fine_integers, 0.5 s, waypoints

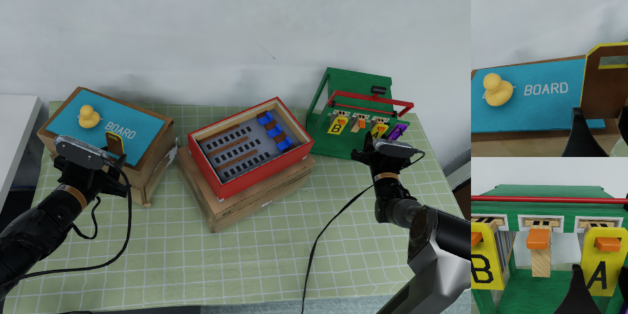R 487 -431 171, 98 -12 -15, -12 -99 0, 33. L 338 203 263, 87 -23 -44, -33 -93 -15, 34. Camera 5 2 849, 51 -7 -86, 1 -100 9
48674,-43146,17101,23246,-1408,19917,3324,33841,20297,26292,25634,-5674,16357,3352

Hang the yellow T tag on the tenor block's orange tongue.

48794,-43094,17217,23264,-1302,19988,4453,33660,18501,27255,24802,-7378,16988,2252
